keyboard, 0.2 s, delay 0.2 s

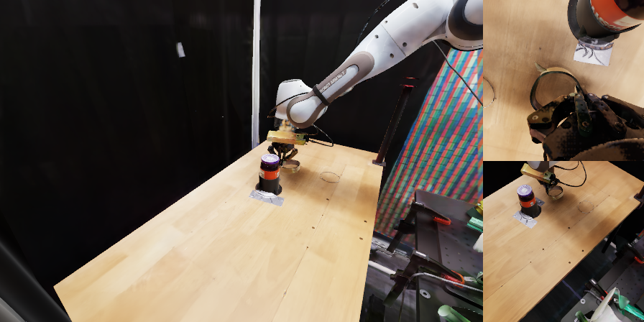R 169 440 736, -1 100 -1, -96 -1 27, 4. Camera 477, 0 50 87, 100 1 0

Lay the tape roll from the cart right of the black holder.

> x4
